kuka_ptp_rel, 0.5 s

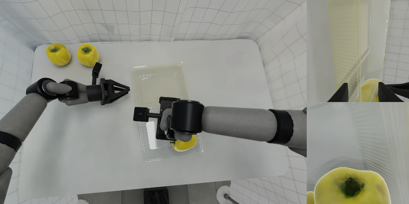R joints -44 30 -79 -114 32 76 -5, 301 -17 73, 7 5 -100, 99 -16 6, 89. L joints -25 42 -40 -69 88 56 -40, 418 119 64, 15 -93 -34, 8 -33 94, 25. Camera 239 62 621, 23 -8 -97, -6 -100 6

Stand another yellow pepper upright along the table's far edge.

R: PTP_REL {A1 -2.19, A2 3.93, A3 -2.78, A4 -0.31, A5 1.38, A6 -4.35, A7 0.74}
R: GRIP(84.5)
L: GRIP(24.7)
